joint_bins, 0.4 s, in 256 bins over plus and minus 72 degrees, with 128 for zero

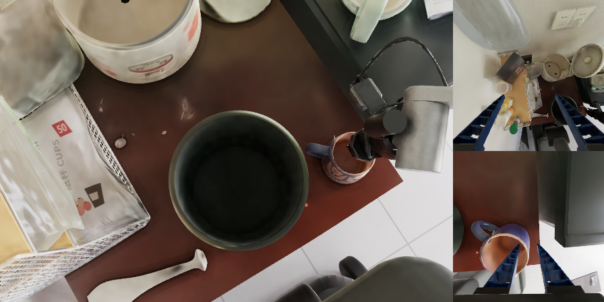R joints -10 -70 45 -113 -39 60 -37, 241 -337 77, 14 -5 -99, -5 -100 4, 35. L joints 24 163 39 -55 -30 -72 -94, 530 214 687, 55 -10 -83, -16 -99 1, 101. Camera 208 13 1126, 15 -10 -98, -53 -85 0

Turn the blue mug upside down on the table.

129 118 123 114 121 133 132 93 128 128 128 128 128 128 128 255
